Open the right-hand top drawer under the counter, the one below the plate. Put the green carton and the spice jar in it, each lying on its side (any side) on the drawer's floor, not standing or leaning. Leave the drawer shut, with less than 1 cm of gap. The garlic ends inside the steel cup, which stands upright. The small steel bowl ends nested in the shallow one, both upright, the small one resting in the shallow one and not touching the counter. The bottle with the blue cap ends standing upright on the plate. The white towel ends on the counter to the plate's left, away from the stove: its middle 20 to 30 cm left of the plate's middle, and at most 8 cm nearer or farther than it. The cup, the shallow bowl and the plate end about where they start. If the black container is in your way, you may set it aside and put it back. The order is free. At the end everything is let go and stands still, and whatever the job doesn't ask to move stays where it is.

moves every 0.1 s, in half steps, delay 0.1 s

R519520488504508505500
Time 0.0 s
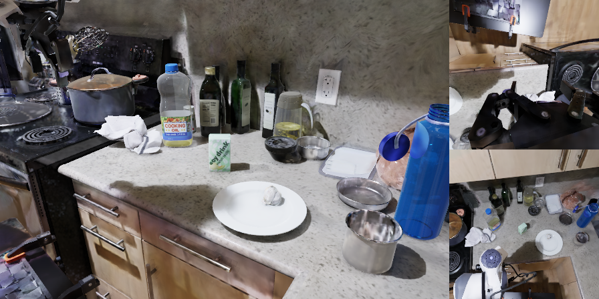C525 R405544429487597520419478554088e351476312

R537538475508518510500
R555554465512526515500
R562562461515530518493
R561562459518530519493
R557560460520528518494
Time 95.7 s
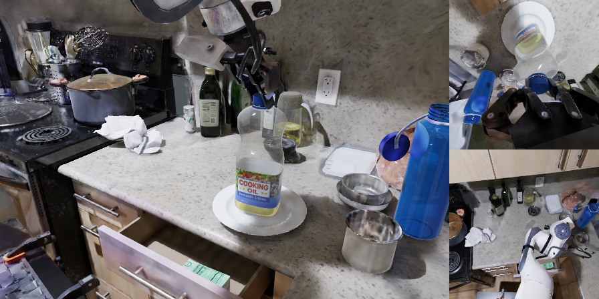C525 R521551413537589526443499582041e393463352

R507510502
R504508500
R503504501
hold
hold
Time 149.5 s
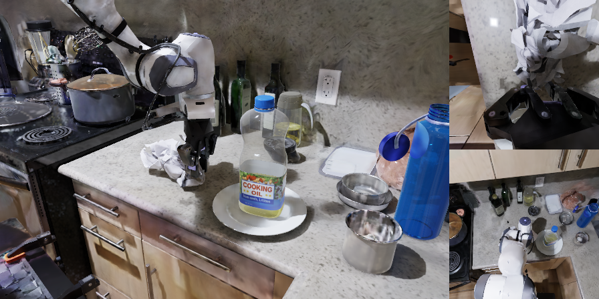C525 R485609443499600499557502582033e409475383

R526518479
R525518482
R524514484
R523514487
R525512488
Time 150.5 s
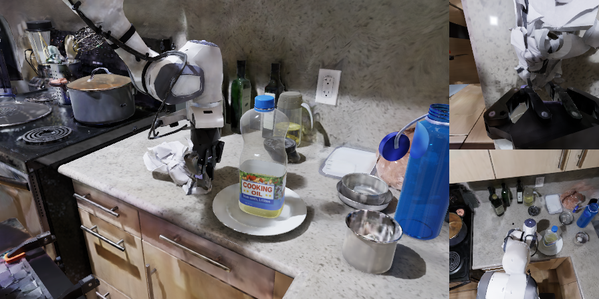C525 R489612438499600499557502582033e411476383

R513504501
R513504501
R511504500
R508504499
R504502500
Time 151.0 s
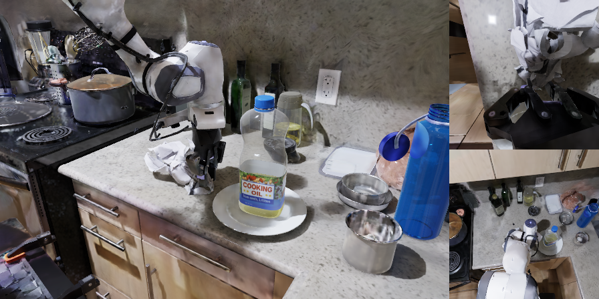C525 R490613438500600500557500582033e412477383

hold
hold
hold
hold
hold
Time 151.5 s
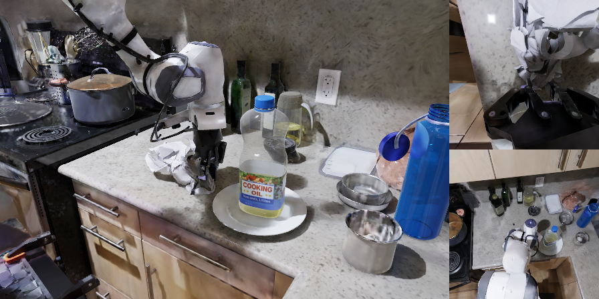C525 R491613438500600500556500583033e412477384

hold
hold
hold
hold
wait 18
R498500501500502500532
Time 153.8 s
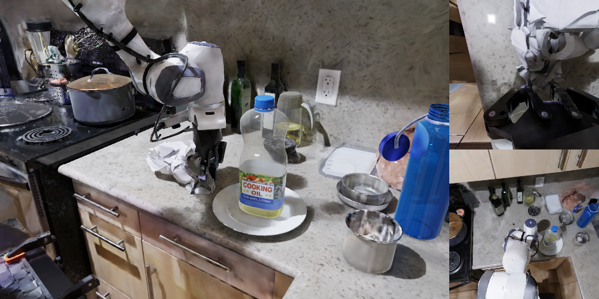C525 R491613438500600500556500583033e412477384

R498500501500502500532
R498500501500502500532
R497500499500502500524
R497500499500500500515
R497500499500500500506
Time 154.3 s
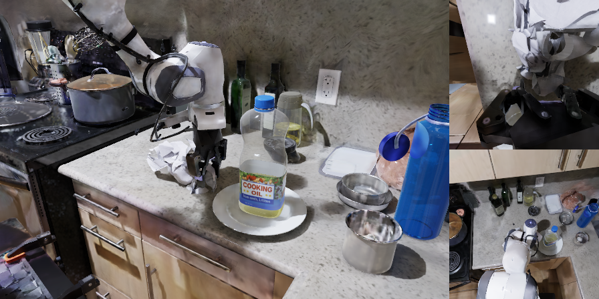C525 R491613438500600500557500582066e412477384

hold
hold
hold
hold
hold
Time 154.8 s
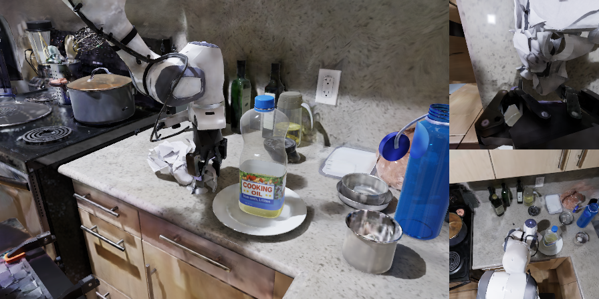C525 R490613438500600500557500582066e412477384

hold
hold
R500456500
R500414500
R496380495500498500508
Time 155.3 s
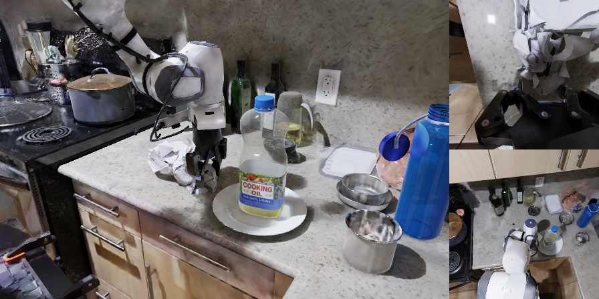C525 R490611438500600500557500582066e410475382

R491358488500496500508
R479362469499488498510
R470376450497482497500
R456406431494474496506
R444430419493470494500
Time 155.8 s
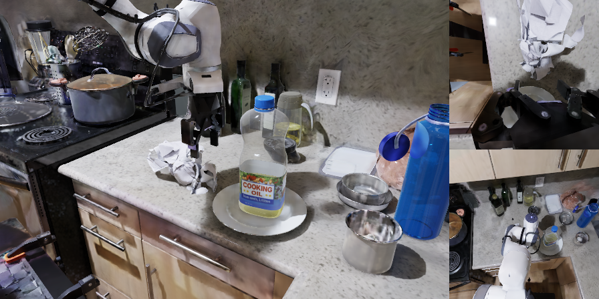C525 R487588435500600502553498585078e400468372

R443450421493470494500
R440456418495468493500
R439458416495466493500
R441458416495466493500
R440454414496464491505
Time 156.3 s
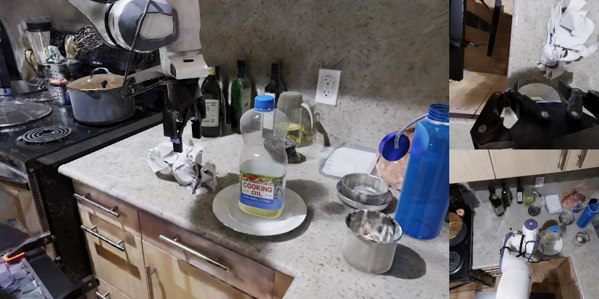C525 R477581423502600500539499592080e389463359

R440454414496464491505
R444454417496466491500
R458464433497474493500
R466468440497478493500
R474472446495480493500
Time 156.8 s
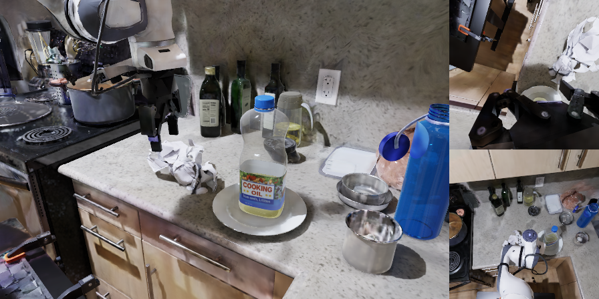C525 R467575413505600501524498597085e378462346

R480474448495482493500
R485476452495482493500
R490478457495484493500
R493480460495486493500
R495480461495488493500
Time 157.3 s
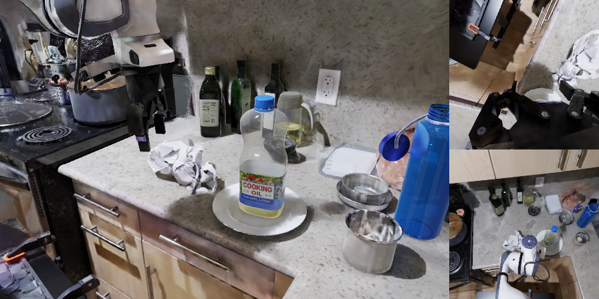C525 R463573408506600501516498599085e371462339

R498480462495488493500
R499480464495488493500
R499482466495488493500
R503484469495490493500
R507486474495492493500
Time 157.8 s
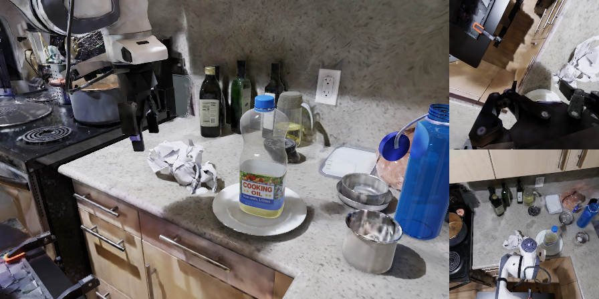C525 R460572406506600502512497599085e368463335

R509488475494494496500
R512490476494494496500
R513490478494496496500
R515490479494496496500
R512490482496496495500
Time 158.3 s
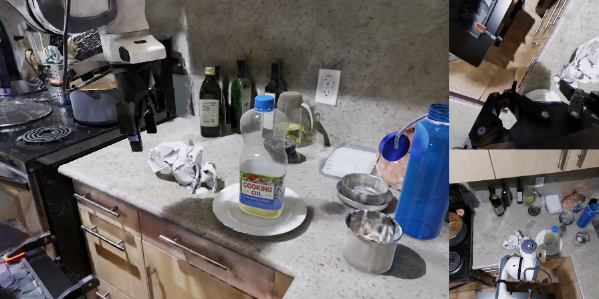C525 R461571404507600501511498599085e367464334

R509490490
R505494496
hold
hold
hold
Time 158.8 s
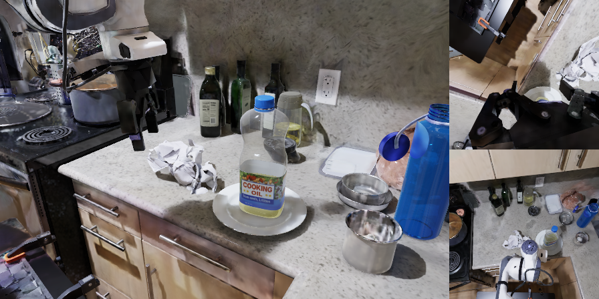C525 R462570402509600500510499600085e366464334

hold
hold
hold
hold
hold
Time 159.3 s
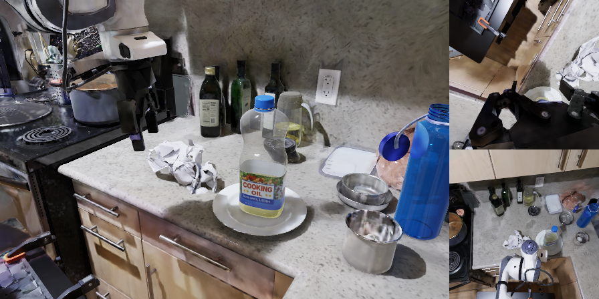C525 R462570402509600500510499600085e366464334

hold
hold
hold
hold
hold
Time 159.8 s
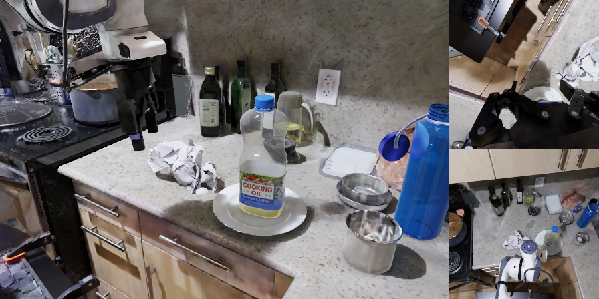C525 R462570403509600500510499600085e366464334

done
